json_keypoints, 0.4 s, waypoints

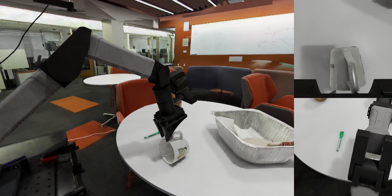R 511 -34 106, 31 -3 -95, -10 -100 0, 30. Camera 204 -413 419, 50 81 -31, 84 -53 -3
{"arm": {"points": [474.2, -30.5, 219.9, 513.4, -8.6, 105.8, 508.7, -58.6, 105.6]}}

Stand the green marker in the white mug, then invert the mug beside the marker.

{"arm": {"points": [480.5, -29.8, 219.9, 525.1, -8.9, 107.7, 520.3, -58.8, 107.7]}}
